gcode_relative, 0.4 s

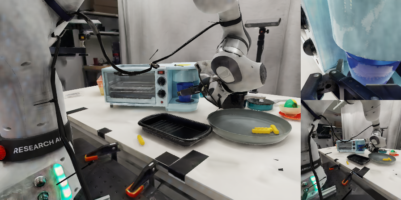R 623 110 83, 8 95 -31, 100 -8 0, 85. Camera -76 -405 286, 66 70 -26, 72 -69 -4

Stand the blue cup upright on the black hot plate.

G91 G1 X0.0 Y0.2 Z-0.1 A0.0 B0.0 C0.0 S85.3
